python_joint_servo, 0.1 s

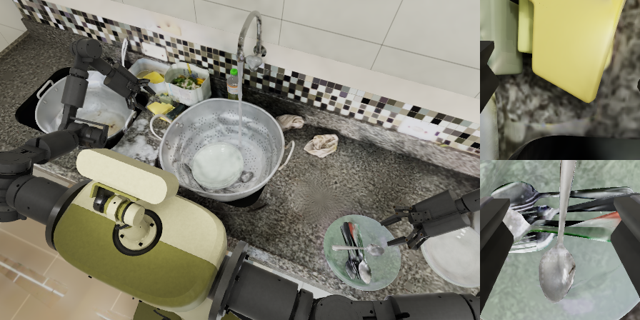R joints -2 26 14 -53 111 119 -120, 334 -535 197, -26 49 -83, 88 47 0, 48. L joints -136 -76 87 -74 -34 105 94, 588 451 80, 28 -38 -88, -94 6 -32, 66. Camera -111 -251 1088, 49 20 -85, 38 -92 0
right.servo_j([-0.030, 0.449, 0.245, -0.931, 1.934, 2.075, -2.098])
right.gripper.move(0.048)
left.servo_j([-2.373, -1.335, 1.527, -1.297, -0.596, 1.833, 1.644])
left.gripper.move(0.066)

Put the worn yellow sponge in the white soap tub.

right.servo_j([-0.035, 0.447, 0.243, -0.934, 1.934, 2.070, -2.100])
right.gripper.move(0.050)
left.servo_j([-2.360, -1.336, 1.529, -1.272, -0.594, 1.799, 1.661])
